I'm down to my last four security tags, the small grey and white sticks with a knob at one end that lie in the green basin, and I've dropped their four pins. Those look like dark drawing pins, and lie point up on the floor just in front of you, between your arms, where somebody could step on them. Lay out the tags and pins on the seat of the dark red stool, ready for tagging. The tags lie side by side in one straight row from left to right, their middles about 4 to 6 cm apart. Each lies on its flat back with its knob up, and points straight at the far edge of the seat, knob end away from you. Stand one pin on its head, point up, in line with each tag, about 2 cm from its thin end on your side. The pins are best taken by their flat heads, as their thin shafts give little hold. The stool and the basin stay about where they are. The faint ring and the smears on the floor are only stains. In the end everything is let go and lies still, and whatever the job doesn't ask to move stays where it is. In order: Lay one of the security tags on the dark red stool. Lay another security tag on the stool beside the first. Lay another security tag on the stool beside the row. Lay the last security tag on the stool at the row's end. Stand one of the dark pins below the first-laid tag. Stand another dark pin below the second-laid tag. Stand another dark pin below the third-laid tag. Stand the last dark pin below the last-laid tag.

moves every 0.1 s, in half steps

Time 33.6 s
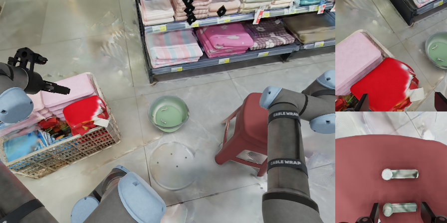C561 R630690338500600500468500405060 L396645356514588546596499472087

R500466500
R485446506500508500500
R470428511500514500500
R449420520500528500500
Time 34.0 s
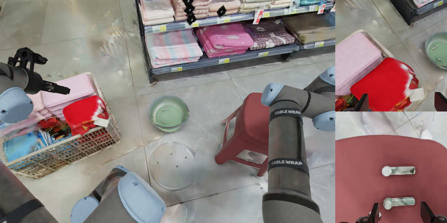C561 R628685339500600500466500406059 L396645356514588546596499472087

R431416528500540500500
R419418533500550500500
R412418535502556500500
R410418535502560500500
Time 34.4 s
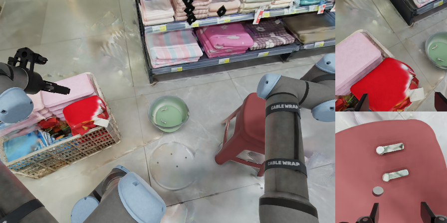C561 R620676342500600499448499414059 L396645356514588546596499472087

R408418536502560500500
R409422533500560500500
R411424533500558500500
R420432529500550500500
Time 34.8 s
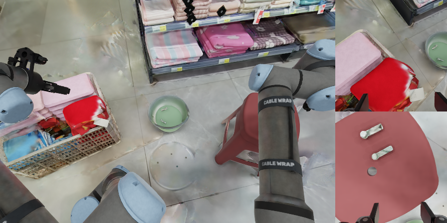C561 R609667347500600499429499430059 L396645356514588546596499472087

R430440526500544500500
R451456518502530500500
R468470512502520500500
R481482506502510500500
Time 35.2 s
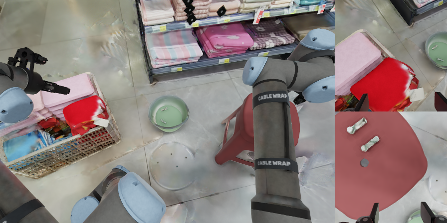C561 R603662349500600500419500441059 L396645356514588546596499472087

R490488502
R494490501
R496492501
R498494500
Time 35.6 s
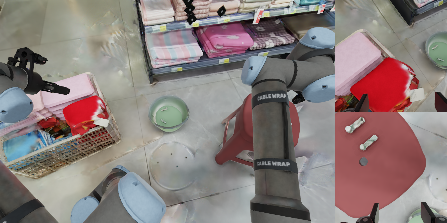C561 R602661349500600500418500442059 L396645356514588546596499472087

R500496500
hold
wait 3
R496508507498496500500
R482526529498488500500
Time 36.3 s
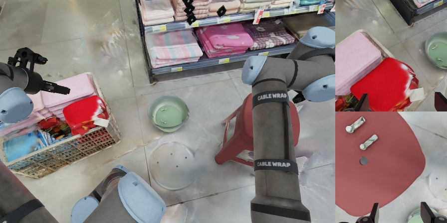C561 R601660349500600500419500442059 L396645356514588546596499472087

R459556563498472500500
R429596603500452500500
R395636641500434500500
R358678668500414500500
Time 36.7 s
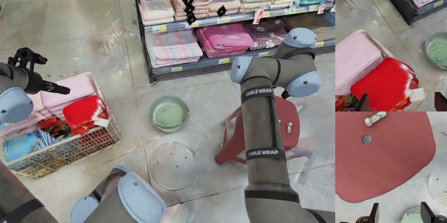C561 R594670360500600500430500429059 L396645356514588546596499472087

R379650635500430500500
R350678643500418500500
R386636602500440500500
R348674615498424500500
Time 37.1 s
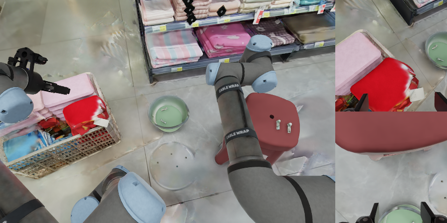C561 R578688377500600501456500410059 L396645356514588546596499472087

R310714620498408500500
R338680597498422500500
R300718595500408500500
R351664565500432500500
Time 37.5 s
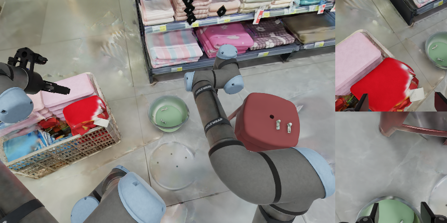C561 R558711390500600500489500401059 L396645356514588546596499472087

R315702561500418500500
R360656541500438500500
R321696535500420498500
R363652521498440499500
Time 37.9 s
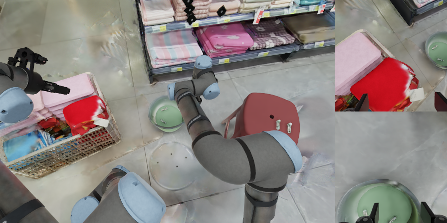C561 R539731396500600501519501402059 L396645356514588546596499472087

R329688515498424499500
R307714501498414500500
R343678497500430500500
R332692483500424500500
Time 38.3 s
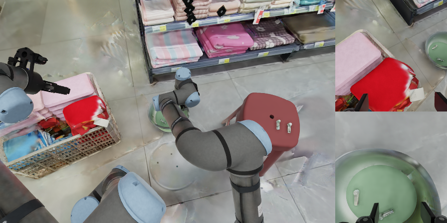C561 R518753398500600500549500413059 L396645356514588546596499472087

R337690470500424500500
R342688463500426500500
R359670459498432500500
R393632463498448500500
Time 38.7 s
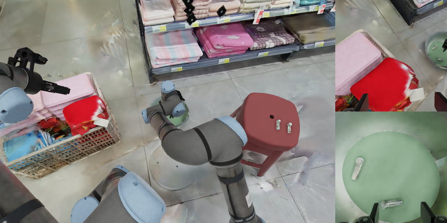C561 R500774395500600501573500431059 L396645356514588546596499472087

R430590471498466500500
R459556481498480500500
R479532488500490500500
R490518492
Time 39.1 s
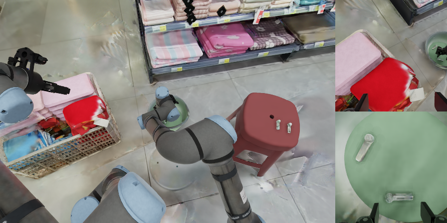C561 R493782393500600500580501440059 L396645356514588546596499472087

R497512495
R499510494
R501508496
R501506498
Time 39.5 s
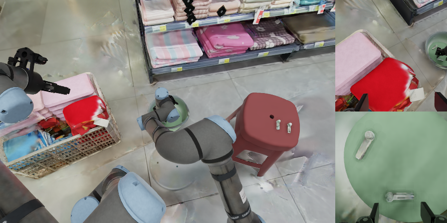C561 R493783392500600500580501440059 L396645356514588546596499472087

hold
hold
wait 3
R502516501
R505550503
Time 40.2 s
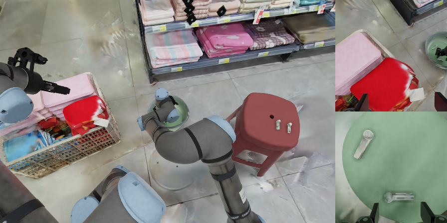C561 R493784392500600500580500440059 L396645356514588546596499472087

R507566504
R507558504
R505542503
R503524503
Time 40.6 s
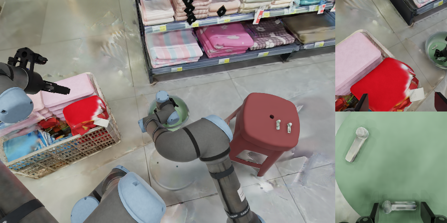C561 R494791392500600500580500440059 L396645356514588546596499472087

R502512501
R500506502
hold
hold
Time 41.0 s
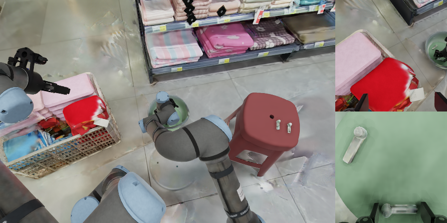C561 R494792392500600500580500440059 L396645356514588546596499472087

hold
hold
hold
R500498500500500500460
R500498500500500500460
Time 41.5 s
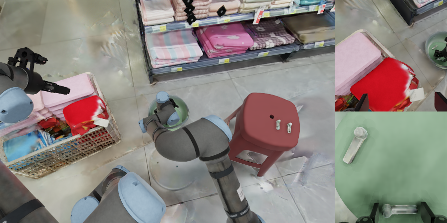C561 R494792392500600500580500440059 L396645356514588546596499472087

R500498500500500500460
hold
R500498500500500500460
R500498500500500500460
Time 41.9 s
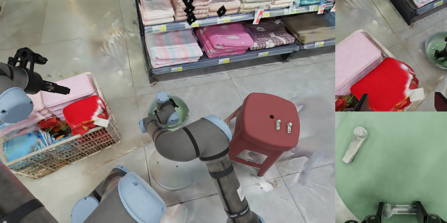C561 R494792392500600500580500440046 L396645356514588546596499472087

R500498500500500500460
R500480500500500500460
R500460500
R503426505
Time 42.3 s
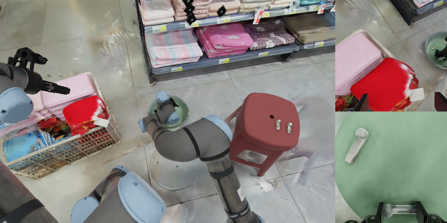C561 R494790392500600500580500440046 L396645356514588546596499472087

R509398510
R518368516
R528346522
R550338511500506500490
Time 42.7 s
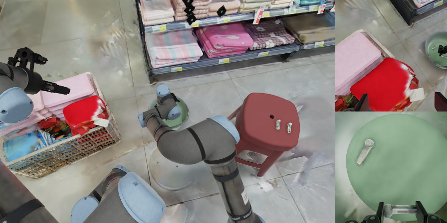C561 R496776394500600500580500440046 L396645356514588546596499472087

R567336499500512500490
R591346477500520500490
R607358459500528500490
R588398461500524500490
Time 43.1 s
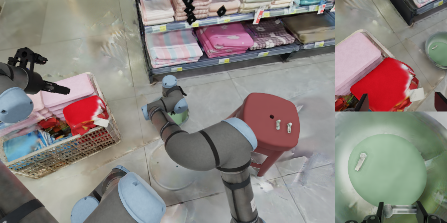C561 R505757392500600500576500435046 L396645356514588546596499472087

R594402454500528500490
R599404450500532500490
R610394444500536500490
R619386440500538500490
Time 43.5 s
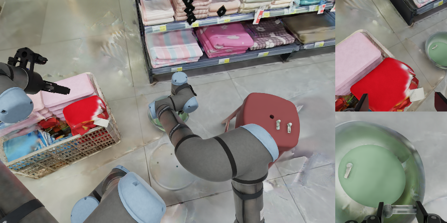C561 R517745387500600500567500426046 L396645356514588546596499472087

R625382436500540500490
R597410449500532500490
R597408449500532500490
R600406446498532500490
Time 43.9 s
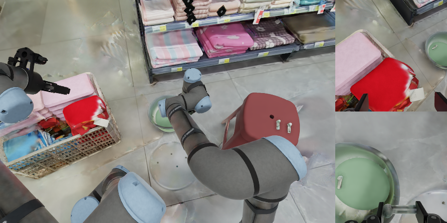C561 R530732380500600500555501417046 L396645356514588546596499472087

R610396442498536500490
R619386438498538500490
R624382434500540500490
R597410449500532500490
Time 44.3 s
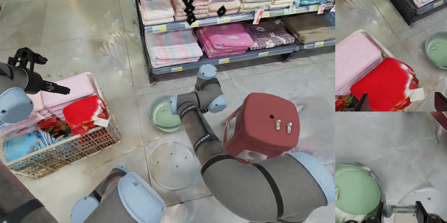C561 R544719373500600500542500409046 L396645356514588546596499472087

R597408449500532500490
R601406448500534500490
R610396444500536500490
R619388438500540500490
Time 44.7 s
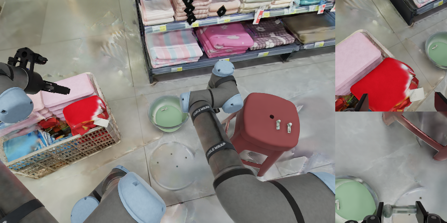C561 R556707367500600500529500404046 L396645356514588546596499472087

R625382436500540500490
R595408451500532500490
R597406451500532500490
R599404448500532500490
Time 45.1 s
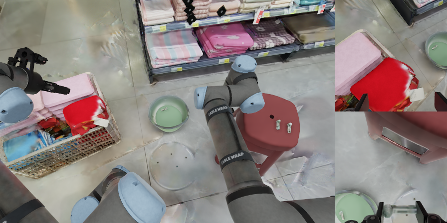C561 R569695360500600500515500401046 L396645356514588546596499472087

R610394444500536500490
R618388442500534500490
R622386443500532500490
R612396452500528500490
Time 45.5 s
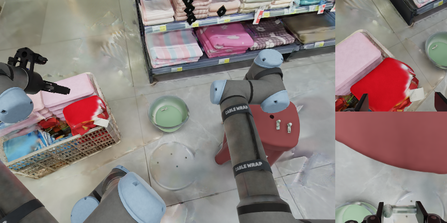C561 R583682354500600500501500400046 L396645356514588546596499472087

R602408460500526500490
R572436473500518500490
R547458483500512500490
R527478492500508500490
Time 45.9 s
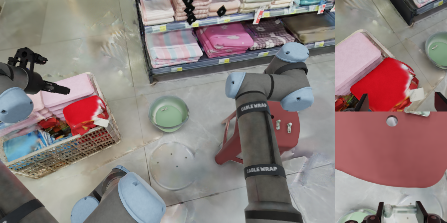C561 R592673350500600500493500400046 L396645356514588546596499472087

R514490497
R506496499
hold
hold
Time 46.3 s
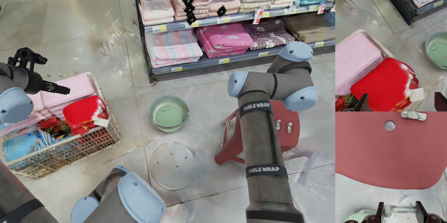C561 R594672349500600500491500400046 L396645356514588546596499472087

hold
hold
R549532491500512500490
R641592461500536500490
R688622442500548500490
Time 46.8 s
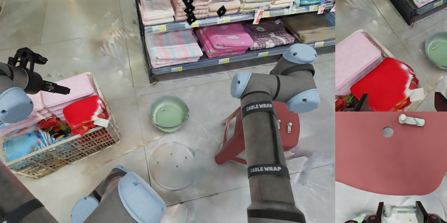C561 R600675348500600500485500401046 L396645356514588546596499472087

R666612445500542500490
R619582456500530500490
R567550472498518500490
R533528484498508500490
